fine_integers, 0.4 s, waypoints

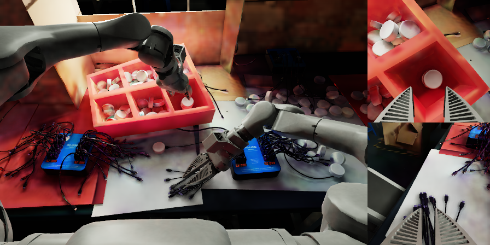R 358 -41 43, -26 71 -66, 94 34 0, 21. L 644 -23 171, 42 -16 -89, -37 -93 -1, 56. Camera -34 -32 801, 65 0 -76, -2 -100 -2
35817,-4110,4323,-13608,-19406,-6124,2083,64434,-2307,17132,29232,-5721,7055,5648

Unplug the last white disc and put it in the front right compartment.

44499,-1525,4307,-14920,-18153,-7275,2190,53219,3752,15845,27677,-11923,4477,5762
